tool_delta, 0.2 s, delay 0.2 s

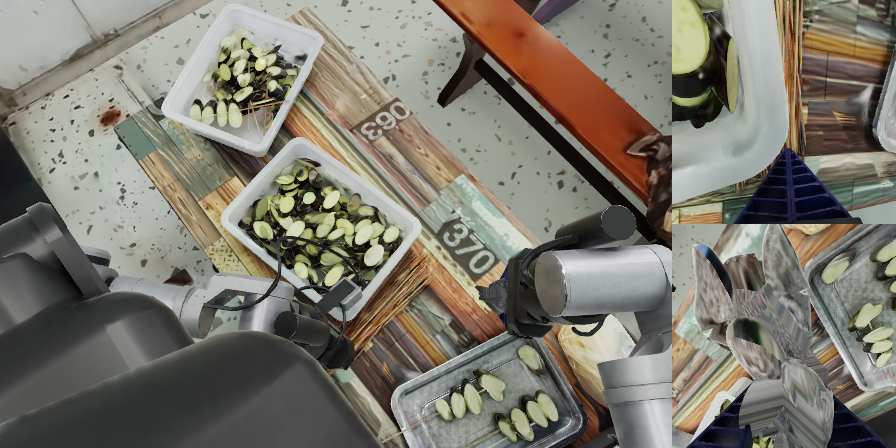R 264 747 146, 4 99 13, -10 14 -99, 46. L 14 900 90, 43 90 2, 69 -31 -65, 2. Camera 930, 0 94 34, 100 0 0

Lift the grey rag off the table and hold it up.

R500500500500500500494 L499499502500500500498
